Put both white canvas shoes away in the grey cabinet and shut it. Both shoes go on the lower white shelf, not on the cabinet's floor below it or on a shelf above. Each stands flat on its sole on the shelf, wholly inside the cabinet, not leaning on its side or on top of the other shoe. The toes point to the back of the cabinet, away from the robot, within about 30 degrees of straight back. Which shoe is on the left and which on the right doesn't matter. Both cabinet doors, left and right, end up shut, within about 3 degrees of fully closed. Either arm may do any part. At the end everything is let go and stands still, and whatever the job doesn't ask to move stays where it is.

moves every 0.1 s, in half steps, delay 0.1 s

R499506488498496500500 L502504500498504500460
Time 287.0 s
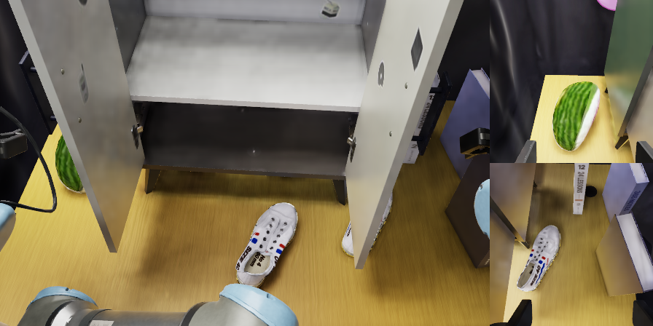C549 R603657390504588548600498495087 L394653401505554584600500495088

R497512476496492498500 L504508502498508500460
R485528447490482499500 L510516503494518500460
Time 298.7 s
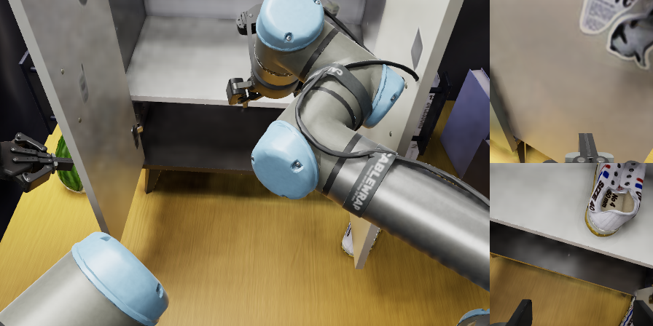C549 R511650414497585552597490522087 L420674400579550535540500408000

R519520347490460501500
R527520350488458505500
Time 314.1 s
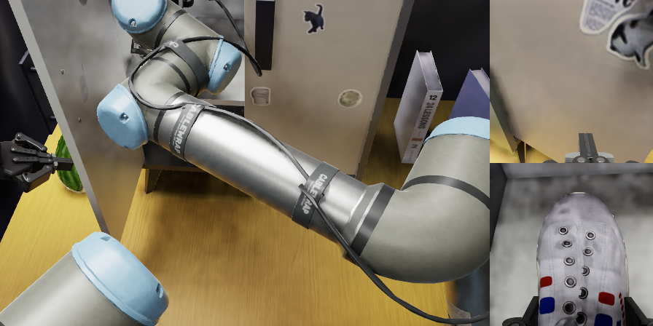C549 R467658456508578562599501487071 L420674400579550535540500408000

R496534634
R502542602
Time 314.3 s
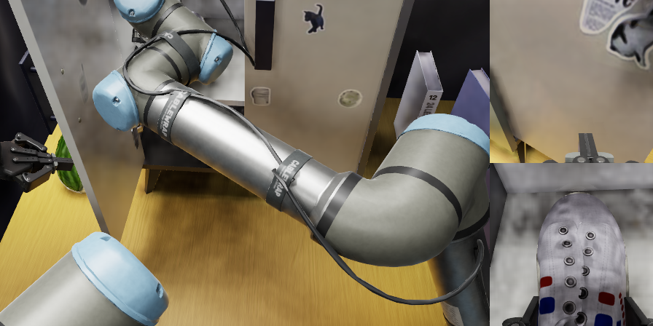C549 R466661469508577563599500487071 L420674400579550535540500408000

R505546576
R504542536
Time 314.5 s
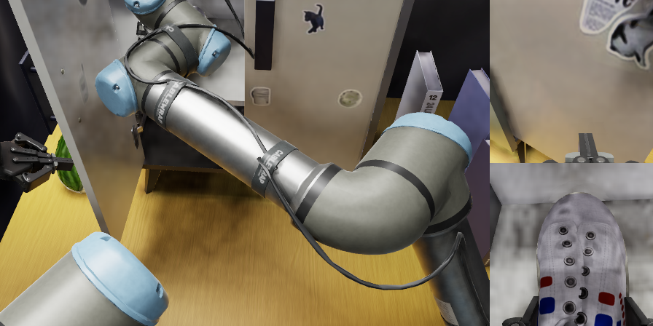C549 R466665478508577563599500487071 L420674400579550535540500408000

R503534520
R502518504
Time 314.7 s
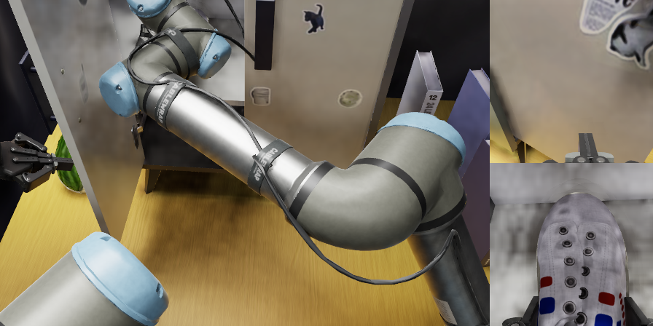C549 R466669482508577563599500487071 L420674400579550535540500408000

R502510502
hold
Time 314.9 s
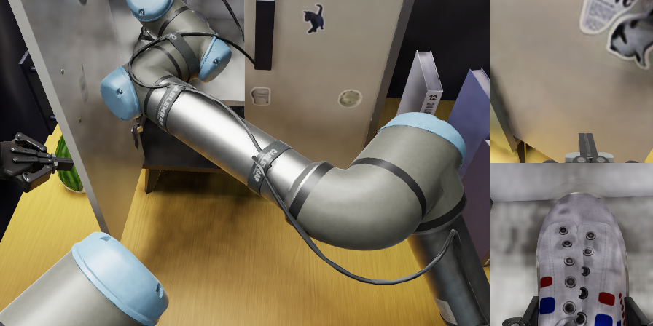C549 R466670482508577563599500487071 L420674400579550535540500408000

hold
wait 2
R500500500502500500516
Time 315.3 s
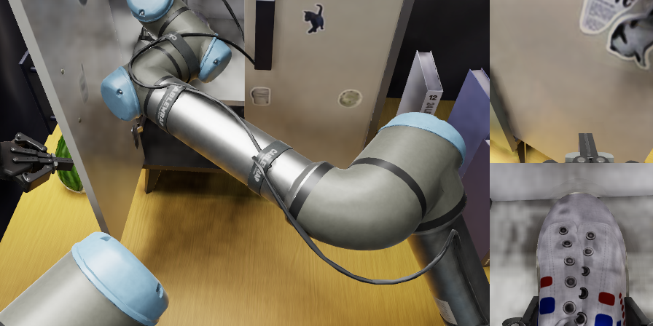C549 R466670482508577563599500487071 L420674400579550535540500408000

R500500500502500500516
R502498500500500498516
